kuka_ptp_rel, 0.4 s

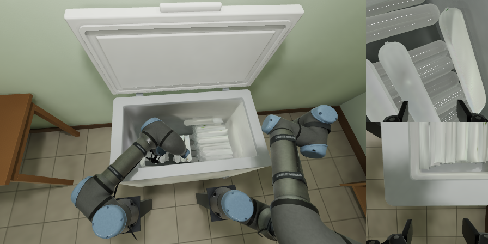R joints -119 -83 -124 -64 90 -120, 280 -569 851, 0 0 -100, 100 0 0, 64. L joints 45 8 70 15 71 -21, 427 149 182, 18 28 -94, 38 86 33, 64. Camera 78 1 1688, 38 -9 -92, -11 -99 5

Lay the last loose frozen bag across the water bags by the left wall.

L: PTP_REL {A1 0.64, A2 -4.37, A3 5.51, A4 -9.79, A5 2.48, A6 13.12}
L: GRIP(63.6)
